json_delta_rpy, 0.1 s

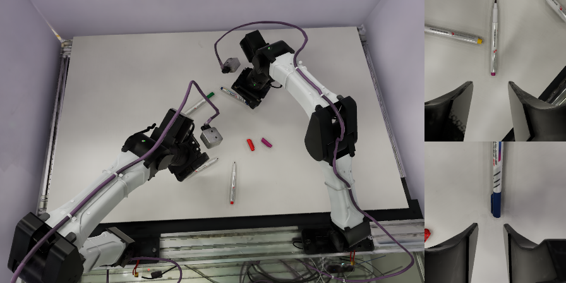R 447 -108 48, 10 20 -97, 83 -56 -3, 31. L 223 117 106, 21 -40 -89, -87 -50 2, 48. Camera -9 60 884, 36 -2 -93, -5 -100 1

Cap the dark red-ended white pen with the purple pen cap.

{"right": {"position": {"x": -25.8, "y": -6.9, "z": -1.6}, "rotation": {"roll": -2.3, "pitch": 1.9, "yaw": -2.7}, "grip": 0.56}, "left": {"position": {"x": 1.7, "y": -4.8, "z": -8.0}, "rotation": {"roll": 0.0, "pitch": -0.2, "yaw": -0.7}}}
